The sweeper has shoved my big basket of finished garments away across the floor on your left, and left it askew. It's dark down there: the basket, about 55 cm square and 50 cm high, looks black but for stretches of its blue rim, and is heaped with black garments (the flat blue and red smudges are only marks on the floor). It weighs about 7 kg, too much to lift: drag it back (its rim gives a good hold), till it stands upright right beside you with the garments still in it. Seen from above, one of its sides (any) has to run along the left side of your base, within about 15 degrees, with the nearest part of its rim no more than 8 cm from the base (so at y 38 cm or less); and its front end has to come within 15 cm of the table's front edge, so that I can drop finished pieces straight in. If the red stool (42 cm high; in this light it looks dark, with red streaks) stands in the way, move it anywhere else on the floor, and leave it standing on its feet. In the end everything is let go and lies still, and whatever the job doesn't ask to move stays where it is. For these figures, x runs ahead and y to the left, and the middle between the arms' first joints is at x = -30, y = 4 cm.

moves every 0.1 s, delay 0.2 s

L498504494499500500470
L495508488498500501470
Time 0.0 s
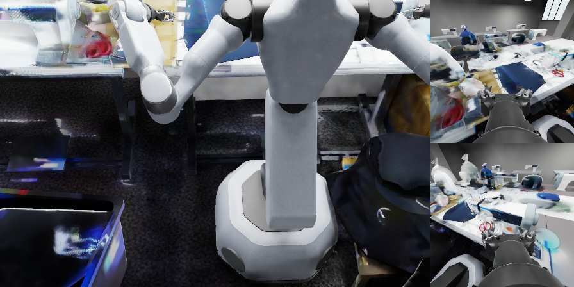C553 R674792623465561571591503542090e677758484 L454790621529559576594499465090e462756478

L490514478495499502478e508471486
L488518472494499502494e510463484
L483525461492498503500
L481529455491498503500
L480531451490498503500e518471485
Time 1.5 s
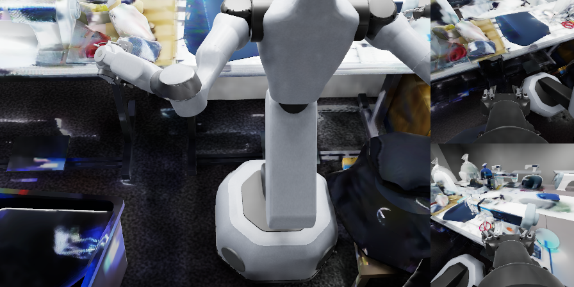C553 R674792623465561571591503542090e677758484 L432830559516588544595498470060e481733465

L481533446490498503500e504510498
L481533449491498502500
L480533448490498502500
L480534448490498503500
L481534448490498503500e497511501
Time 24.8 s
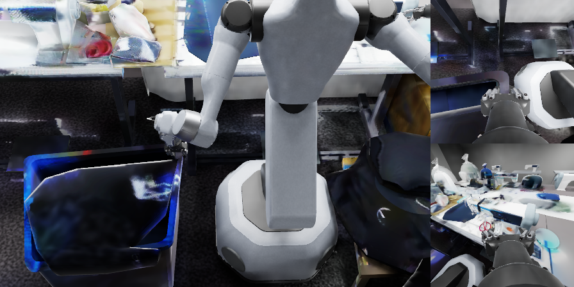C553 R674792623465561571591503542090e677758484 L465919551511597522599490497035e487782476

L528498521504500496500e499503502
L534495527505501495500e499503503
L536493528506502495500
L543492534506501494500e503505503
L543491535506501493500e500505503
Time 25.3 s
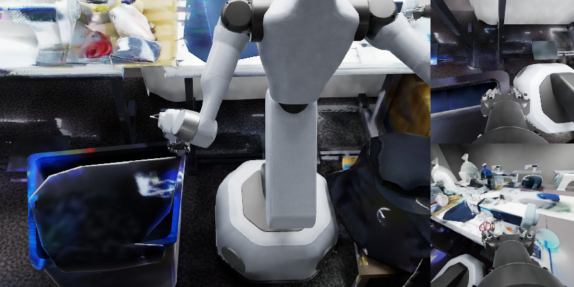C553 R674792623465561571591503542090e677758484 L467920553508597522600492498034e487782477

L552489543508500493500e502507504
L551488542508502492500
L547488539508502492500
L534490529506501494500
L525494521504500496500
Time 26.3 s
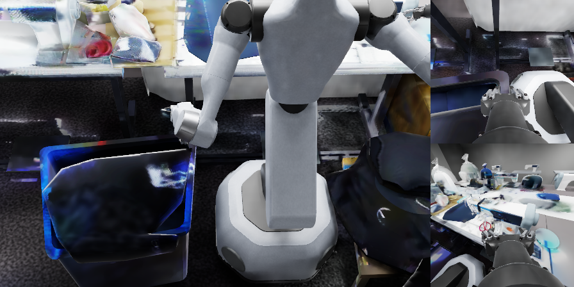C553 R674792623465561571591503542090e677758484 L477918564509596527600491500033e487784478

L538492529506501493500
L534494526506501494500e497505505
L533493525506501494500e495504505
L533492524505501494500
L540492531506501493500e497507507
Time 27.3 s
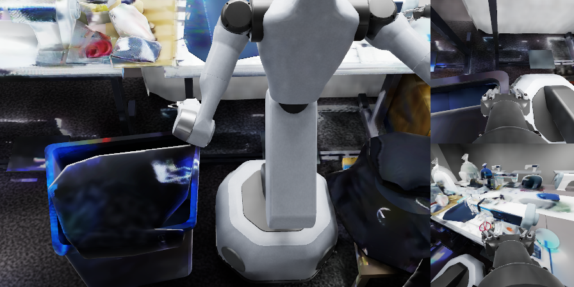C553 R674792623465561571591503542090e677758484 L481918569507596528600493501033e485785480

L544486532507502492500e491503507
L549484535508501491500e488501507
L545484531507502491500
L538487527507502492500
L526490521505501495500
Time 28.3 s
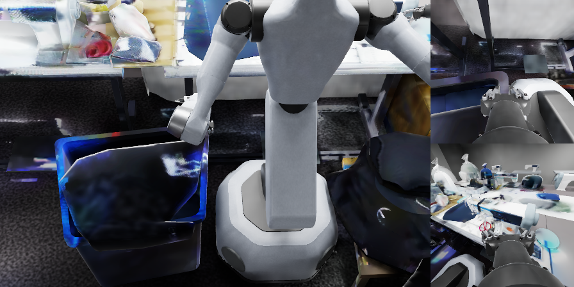C553 R674792623465561571591503542090e677758484 L491915577510594532599490500033e480786482

L521490516504501496500
L521490516504501495500e497501503
L521491516504501495500e497501503
L521492516504501495500
L500500500500500500500
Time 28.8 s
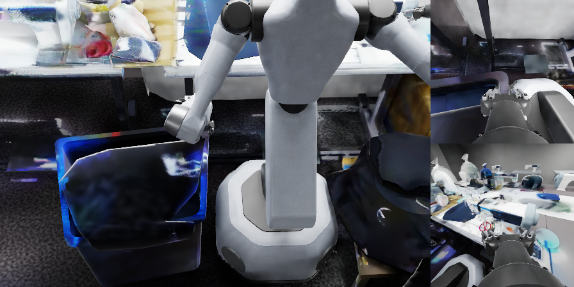C553 R674792623465561571591503542090e677758484 L491915577509594532600490500033e478785483

hold
L502499501
L502499501
L502499501
L502499501
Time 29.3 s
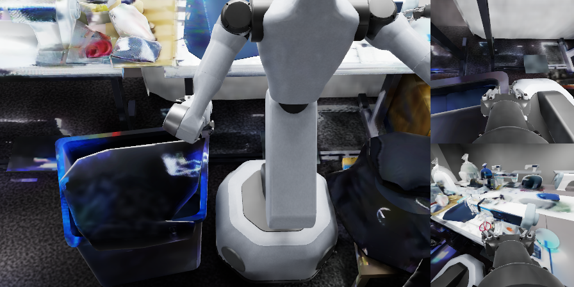C553 R674792623465561571591503542090e677758484 L491915577509594532600490499032e478785483

L502499501
L502499501
L502499501
L502499501
L502499501
L502499501
L502499501500500499524
L502499501500500499524
L500500501501500500518
L497500501501500501505
L497500501
L497500501
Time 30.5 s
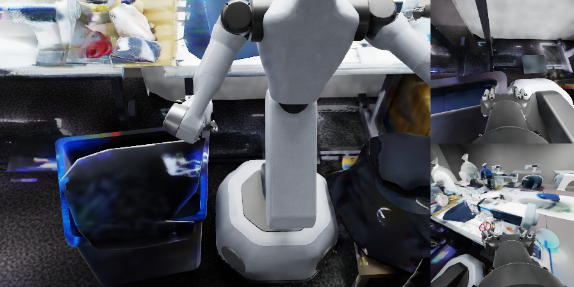C553 R674792623465561571591503542090e677758484 L492915577511594532599489499054e477785483

L497500501
L497499501
L497499502
L497494501
L497488500
L497479499
L496473498e484479496
L496466496e479472495
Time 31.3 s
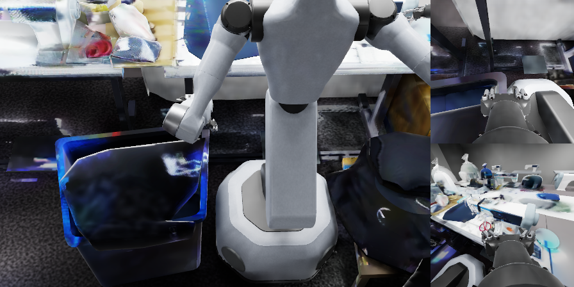C553 R674792623465561571591503542090e677758484 L492912577510594533599489499055e477783482

L497462491
L499463489
L498465491e483467495
L498472492e478469501
L498478492
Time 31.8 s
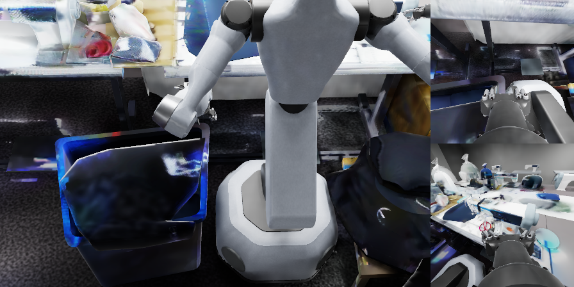C553 R674792623465561571591503542090e677758484 L491894577510594534599489500055e471771479

L498486492
L497492493e482483508
L498497494e483488510
L500501493
L501503493
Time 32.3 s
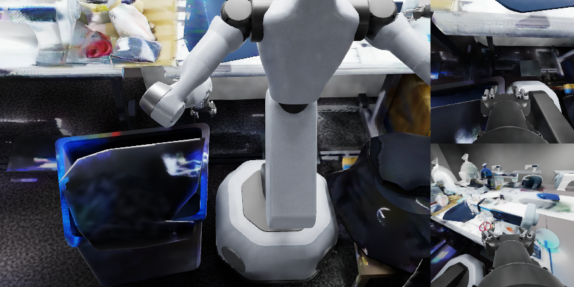C553 R674792623465561571591503542090e677758484 L490885576510593534599490500055e463761479

L499503493
L499503493
L499502494
L499502495
L499502497
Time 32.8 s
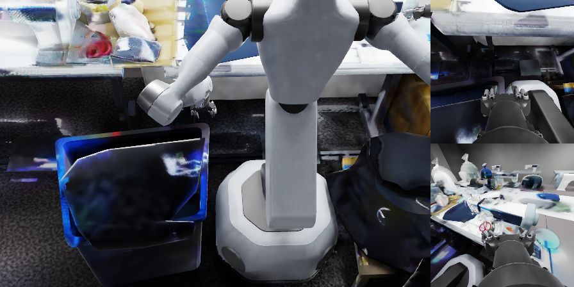C553 R674792623465561571591503542090e677758484 L491885576510594534599490499055e462760480

L499501498
hold
hold
hold
hold
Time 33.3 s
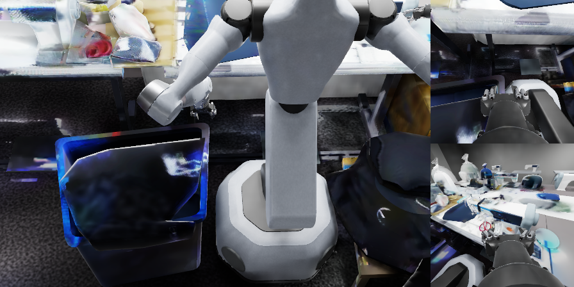C553 R674792623465561571591503542090e677758484 L490885574510594533599490499055e462759480

hold
hold
hold
hold
hold
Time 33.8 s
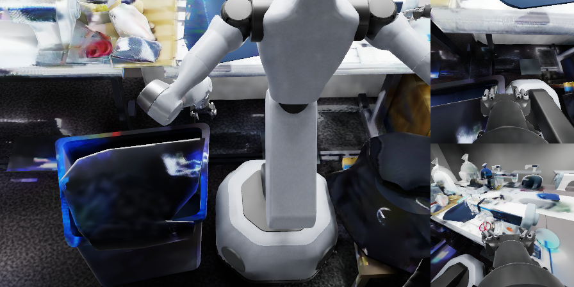C553 R674792623465561571591503542090e677758484 L491885574510594533599490499055e462759480

hold
hold
hold
hold
hold
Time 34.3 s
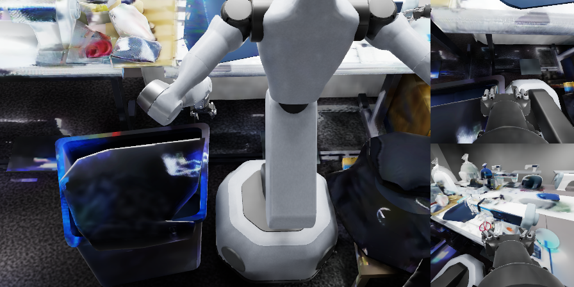C553 R674792623465561571591503542090e677758484 L490885574510594533599490499055e462759480

done
